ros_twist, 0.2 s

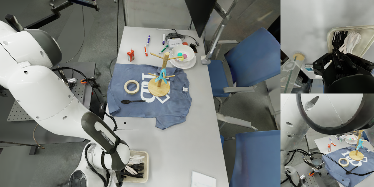R 430 -492 46, 31 -4 -95, 17 99 1, 13. Camera 521 -421 856, 3 45 -89, 100 -6 0

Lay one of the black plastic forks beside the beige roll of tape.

twist: {linear: {x: 0.000, y: 0.001, z: 0.002}, angular: {x: 0.01, y: 0.02, z: -0.01}}
gripper: {position: 0.012}
